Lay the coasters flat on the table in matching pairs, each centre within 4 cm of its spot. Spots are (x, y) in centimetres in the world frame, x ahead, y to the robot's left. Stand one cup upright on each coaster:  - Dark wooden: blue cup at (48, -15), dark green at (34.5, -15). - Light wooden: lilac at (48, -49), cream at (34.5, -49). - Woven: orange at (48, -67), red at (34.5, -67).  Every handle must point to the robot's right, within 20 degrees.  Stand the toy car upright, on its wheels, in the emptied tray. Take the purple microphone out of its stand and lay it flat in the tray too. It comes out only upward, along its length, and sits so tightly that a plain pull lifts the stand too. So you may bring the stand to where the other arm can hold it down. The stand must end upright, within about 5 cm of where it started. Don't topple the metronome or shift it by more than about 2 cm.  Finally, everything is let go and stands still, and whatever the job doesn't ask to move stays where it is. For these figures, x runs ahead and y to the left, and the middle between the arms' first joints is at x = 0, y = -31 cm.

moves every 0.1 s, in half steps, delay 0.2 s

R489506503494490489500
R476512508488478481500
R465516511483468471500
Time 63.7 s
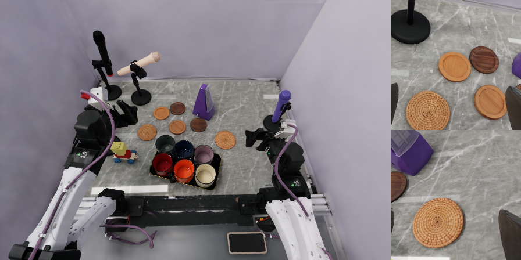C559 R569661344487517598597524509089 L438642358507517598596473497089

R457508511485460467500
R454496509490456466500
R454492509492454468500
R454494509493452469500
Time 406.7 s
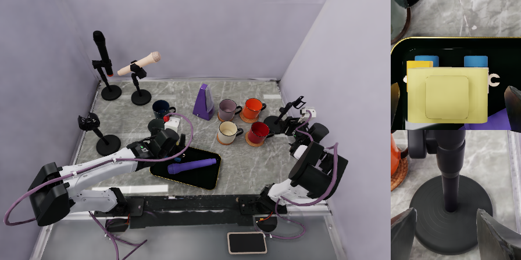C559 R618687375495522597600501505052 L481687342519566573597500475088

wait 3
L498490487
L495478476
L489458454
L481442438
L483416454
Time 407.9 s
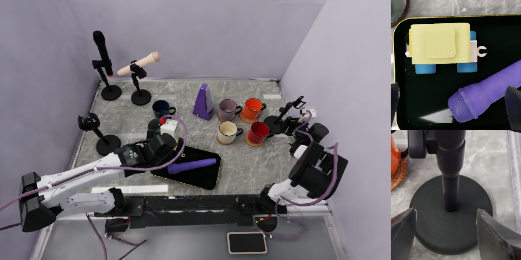C559 R618687375495522597600501505052 L480671333523564573596498472088

L492498500497496506500
L499492504
L502488507
L504488507
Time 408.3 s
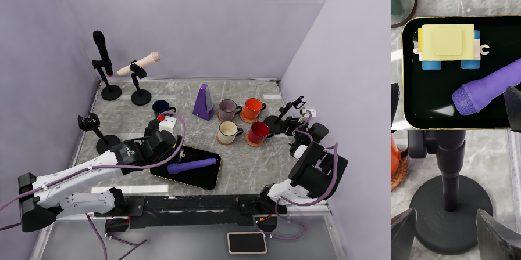C559 R618687375495522597600501505052 L478672332520566572596501473088

L504488507
L503492503
hold
hold
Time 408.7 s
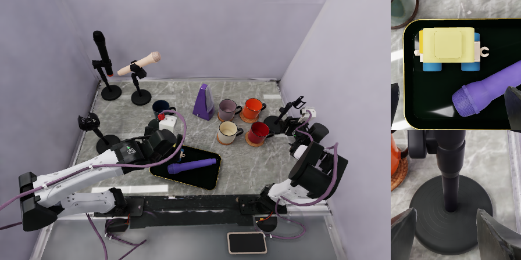C559 R618687375495522597600501505052 L479670333520566573596500474088

hold
hold
hold
hold
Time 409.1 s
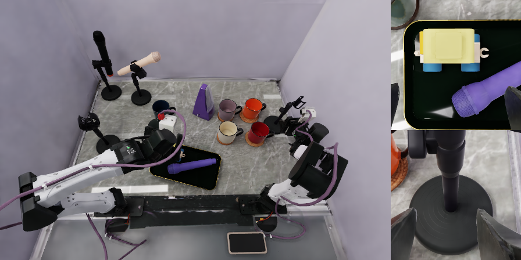C559 R618687375495522597600501505052 L479670333519566573597500474088

hold
hold
hold
hold
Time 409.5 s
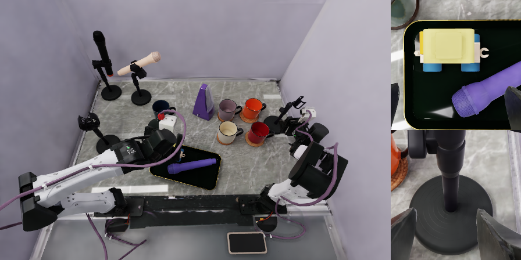C559 R618687375495522597600501505052 L479670333519566573597500474088

hold
hold
hold
hold
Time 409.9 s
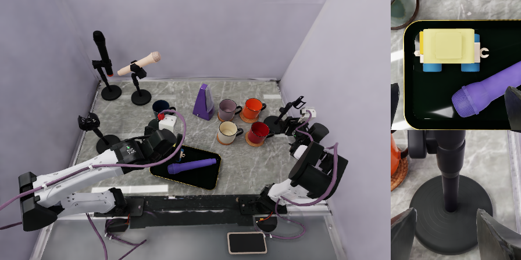C559 R618687375495522597600501505052 L479670333519566573597500474088

done
